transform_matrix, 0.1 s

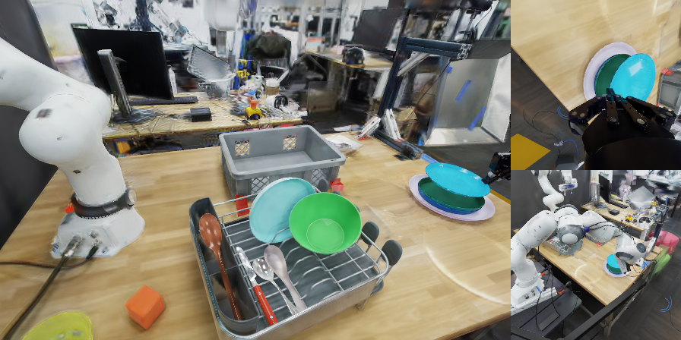R 595 -317 92, 21 41 -89, 36 81 46, 3. Camera 186 576 545, 80 -23 -56, -27 -96 2
matrix: -0.911 0.356 0.208 0.595 0.411 0.814 0.410 -0.317 -0.023 0.459 -0.888 0.092; gripper: 0.003

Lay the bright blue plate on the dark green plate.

matrix: -0.905 0.380 0.193 0.595 0.426 0.796 0.429 -0.323 0.009 0.471 -0.882 0.097; gripper: 0.000
